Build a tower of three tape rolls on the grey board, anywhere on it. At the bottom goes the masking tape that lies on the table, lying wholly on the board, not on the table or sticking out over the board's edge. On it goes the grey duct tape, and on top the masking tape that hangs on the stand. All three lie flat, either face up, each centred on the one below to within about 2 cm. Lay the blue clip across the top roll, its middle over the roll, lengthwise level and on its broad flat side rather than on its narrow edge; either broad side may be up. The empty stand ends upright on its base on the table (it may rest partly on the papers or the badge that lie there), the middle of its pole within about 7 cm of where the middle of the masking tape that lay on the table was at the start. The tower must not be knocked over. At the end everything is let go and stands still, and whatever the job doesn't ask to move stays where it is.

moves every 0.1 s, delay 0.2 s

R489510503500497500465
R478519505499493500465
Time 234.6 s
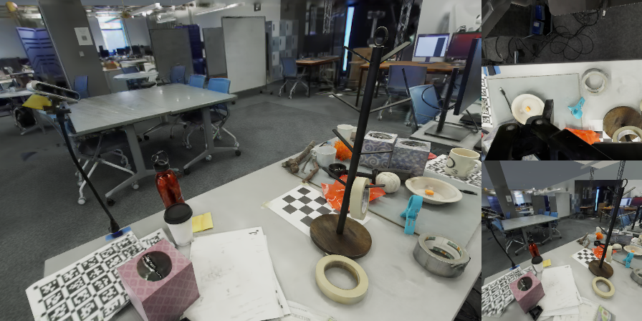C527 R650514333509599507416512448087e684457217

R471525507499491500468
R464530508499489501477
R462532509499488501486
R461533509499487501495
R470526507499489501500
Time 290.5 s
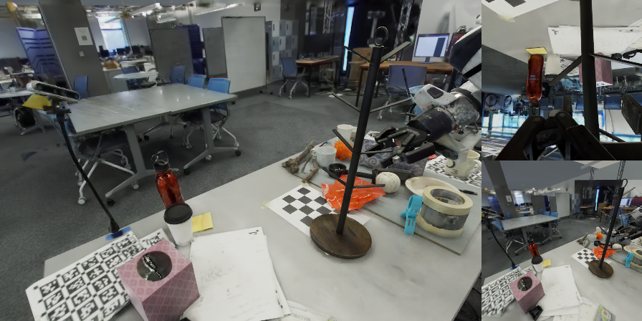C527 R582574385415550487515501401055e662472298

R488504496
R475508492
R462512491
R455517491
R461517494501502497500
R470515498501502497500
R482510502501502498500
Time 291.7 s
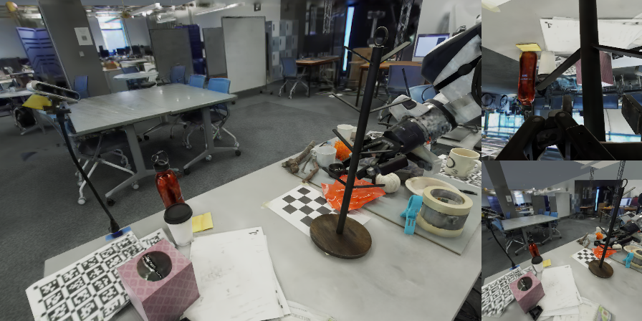C527 R566578380415550486516500401055e657475300

R497504504
R498504503
R498504502500502498460
R499503501500501499460
R500501501500501499460
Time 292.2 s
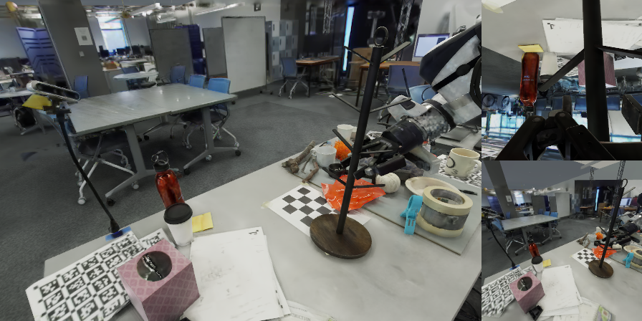C527 R565579381415551487516501401052e657475300

R501500501499501500460
R501500500499501500466
R501499500499501500475
R501500500499500500480
R501500500499500500480
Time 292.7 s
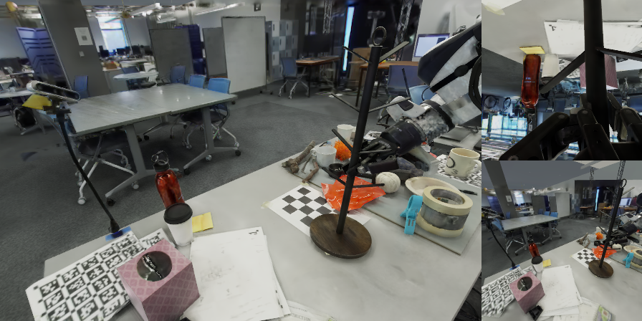C527 R565580381415551488515501401020e657475300

R501500500499500500480
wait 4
R500491498
R500482497
R493477485
R486473472
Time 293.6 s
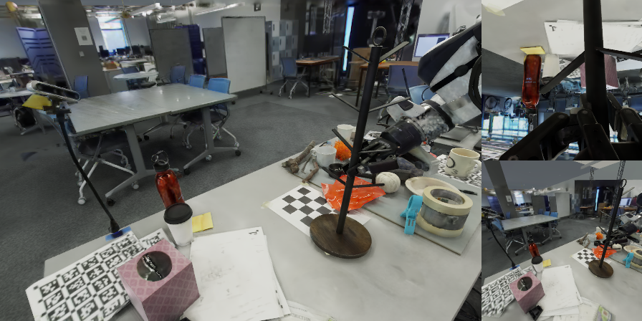C527 R565579381415552488514500401020e656474299

R483472467
R479471458
R478472453
R478474450503500500490
R485478459504500499490
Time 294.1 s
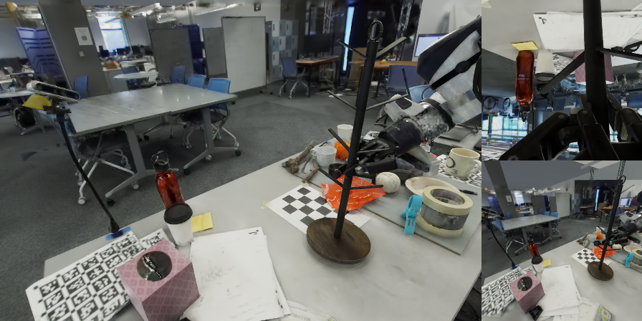C527 R559576373415551486515497401020e655471296

R486479458505500499490
R486480459505500500490
R486480458505499500490
R487481461506499500490
R495487466506499500490
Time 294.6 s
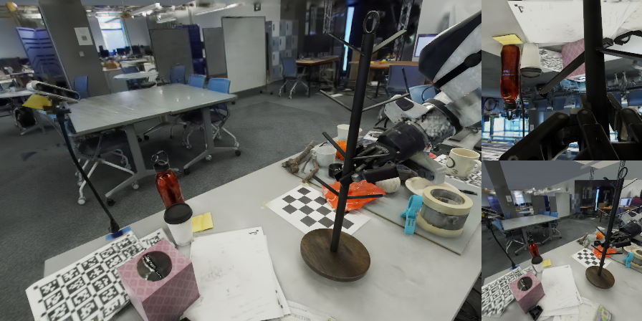C527 R551573358415551486514495401020e652466288

R503491473506499500490
R508494478506499500490
R510494482506499500490
R508493484506499501490
R507491486506499501490
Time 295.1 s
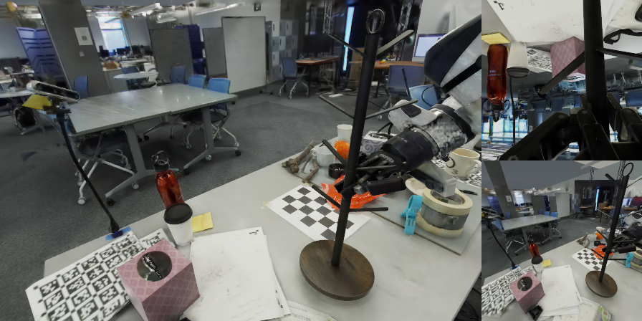C527 R551575350415551486514495401020e651463284

R506490487506499501490
R506490488506499501490
R506489488506499501490
R505488490506499501490
R504486492506499501490
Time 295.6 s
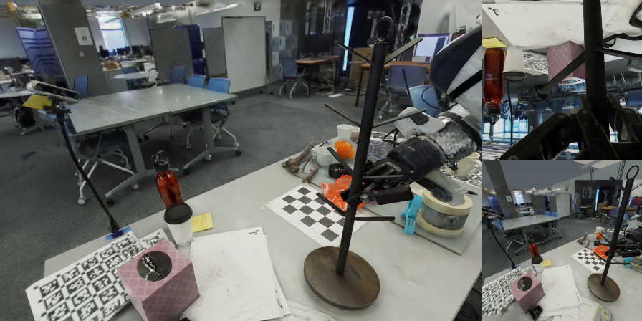C527 R552577347415551486513496401020e651463283

R503485494506498501490
R502485495506498501490
R502485495506498501490
R502485495506498501490
R502486496505499501490
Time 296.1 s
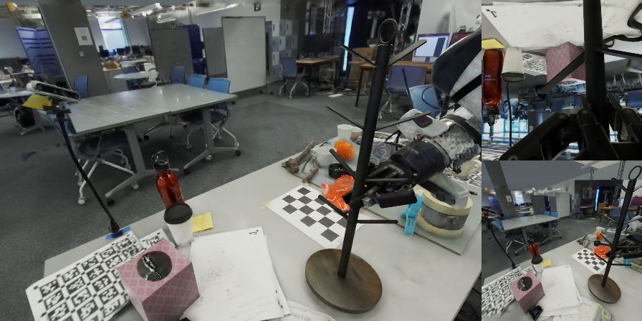C527 R553577347415552487514497401020e652462281

R502488496503499500490
R502493497
R501498499
hold
R499503501
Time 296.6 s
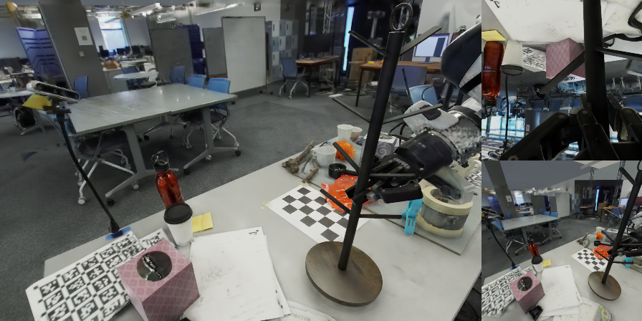C527 R553573345415552488515502401020e652460278

R499502502
R498502502
R498502502
R497502502
R497507502
R497512502
R497514502
R497515503
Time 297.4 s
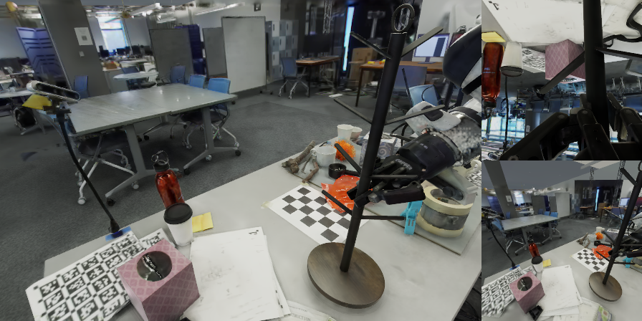C527 R554575345416552487515500401020e652460279

R497512505
R497509506
R498506507
R498504507
R498503507
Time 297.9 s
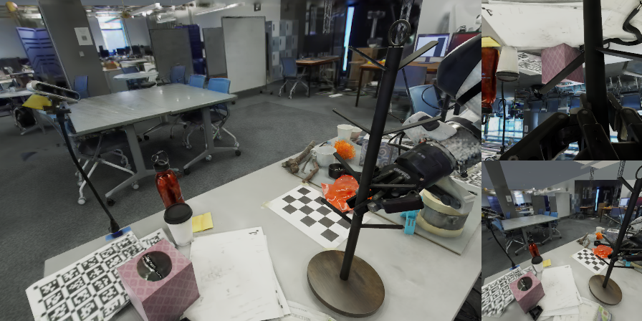C527 R554579344415552486516499401020e652462281

R498502507
R499502507
R498502506
R498502504501501501532
R499501501501501500532
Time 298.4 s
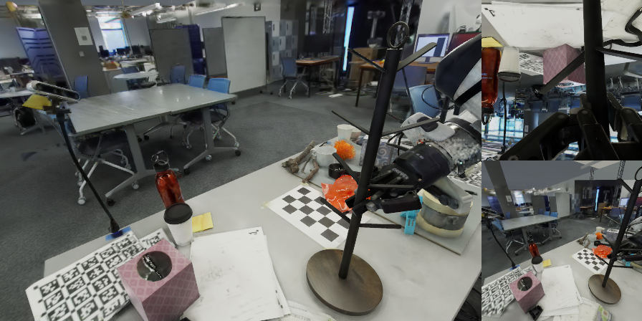C527 R553579345415552487515500401020e652462282

R499501500500500500531
R501504497500500499523
R503506495499499499515
R503507494499500499507
R504507494
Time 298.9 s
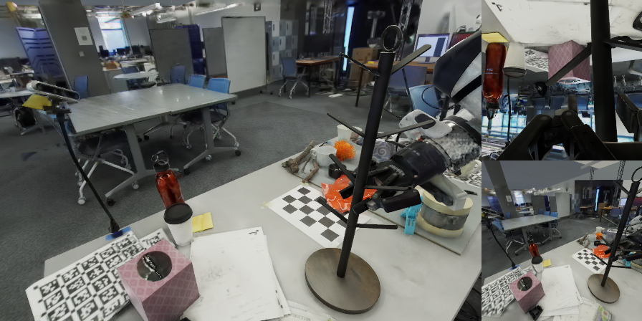C527 R552578347414551488514502401052e652462282

R504506495
R503504497
R501502499
hold
hold
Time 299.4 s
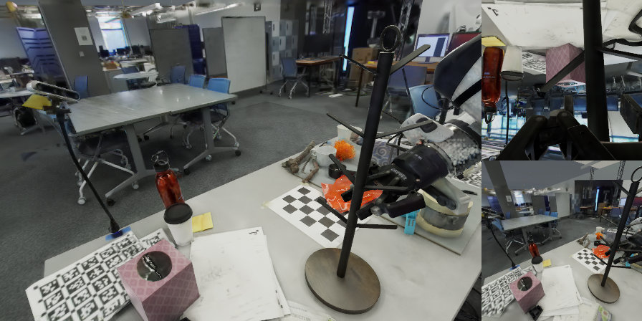C527 R553579346415551488514500401052e652462282

hold
R514496502
R528492504
R541488507500500499506
R549483508500500498506
R553481507
R548485514499502493500
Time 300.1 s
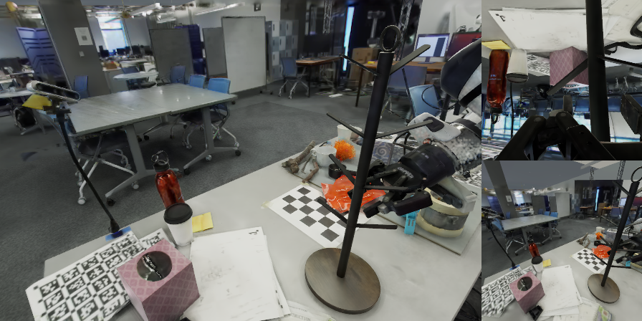C527 R561579349415552490513501401058e653461281

R542492520498505489500
R534496525497506487500
R531502530497508484500
R529505536498510483500
R526506536498510484500
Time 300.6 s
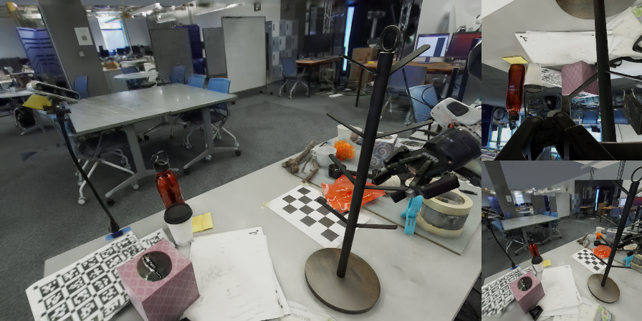C527 R576578358421560495507501400058e656459278

R527508536498510484500
R528511536498511483500
R526512533498510484500
R528515532498511484500
R531518531497511484500
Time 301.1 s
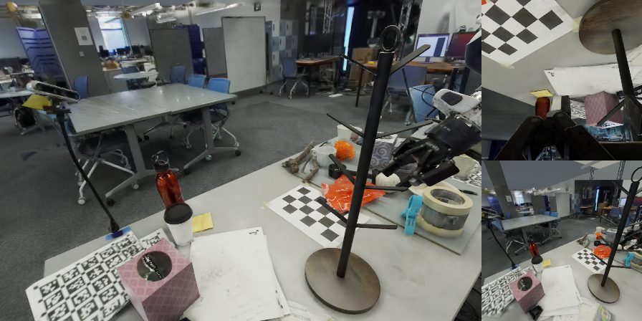C527 R587581370434575504495501400058e656460278

R530517528498511485500
R533519526498511484500
R536520525498512484500
R534518522498511485500
R536519520499511485500
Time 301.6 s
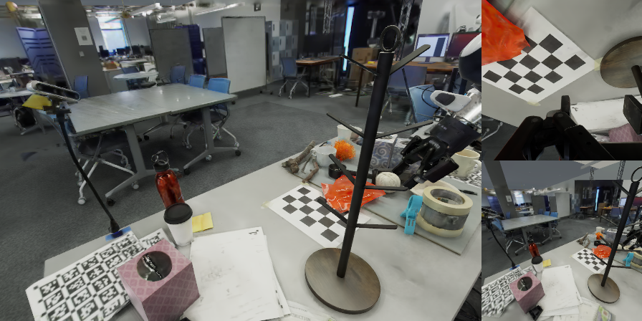C527 R600587378451587510483502401058e655461281

R537520518499511485500
R536520515499511485500
R526515511499509489500
R522513509500508490500
R519511507500507491500
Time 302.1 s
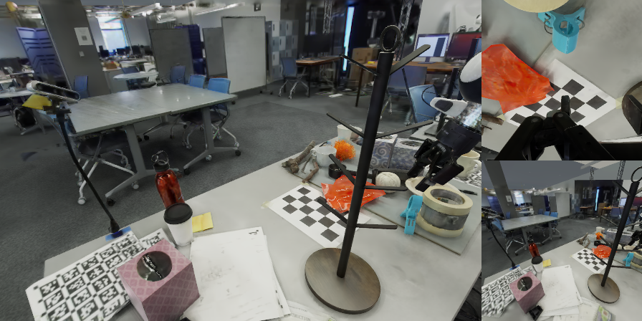C527 R614593383468594514473505404058e654462283

R519511507500506492500
R518510505500506493500
R516510505500505494500
R514508504500505494500
R511508503500505494500
